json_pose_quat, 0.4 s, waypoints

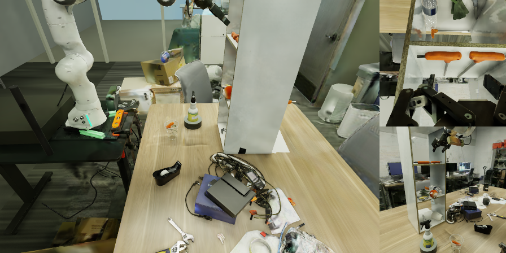R 731 14 700, 74 6 -66, -8 100 0, 80. Camera 579 -1000 872, -1 80 -59, 100 1 0
{"arm": {"position": [0.731, 0.014, 0.700], "rotation": [0.409, -0.035, 0.912, 0.016], "gripper": 0.080}}

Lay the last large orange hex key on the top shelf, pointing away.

{"arm": {"position": [0.711, 0.011, 0.715], "rotation": [0.404, -0.033, 0.914, 0.014]}}
